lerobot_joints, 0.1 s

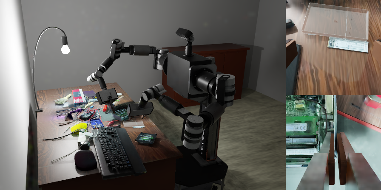R joints 5 85 -24 -56 143 61 -78, 526 -76 44, -20 54 -82, 93 36 0, 3. L joints 4 56 -8 -110 -103 57 21, 438 162 89, -3 -67 -74, -100 5 0, 74. Camera 947 1676 824, -32 -88 -34, -94 34 0
{"right_j1.pos": 4.7, "right_j2.pos": 85.0, "right_j3.pos": -23.9, "right_j4.pos": -56.4, "right_j5.pos": 143.4, "right_j6.pos": 61.1, "right_j7.pos": -77.8, "right_grip.pos": 4, "left_j1.pos": 3.7, "left_j2.pos": 55.8, "left_j3.pos": -8.3, "left_j4.pos": -109.7, "left_j5.pos": -103.1, "left_j6.pos": 56.8, "left_j7.pos": 21.0, "left_grip.pos": 100}

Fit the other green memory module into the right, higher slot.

{"right_j1.pos": 4.7, "right_j2.pos": 85.0, "right_j3.pos": -23.9, "right_j4.pos": -56.4, "right_j5.pos": 143.4, "right_j6.pos": 61.1, "right_j7.pos": -77.8, "right_grip.pos": 0, "left_j1.pos": -1.0, "left_j2.pos": 52.7, "left_j3.pos": -1.4, "left_j4.pos": -109.8, "left_j5.pos": -109.3, "left_j6.pos": 56.2, "left_j7.pos": 29.1, "left_grip.pos": 100}
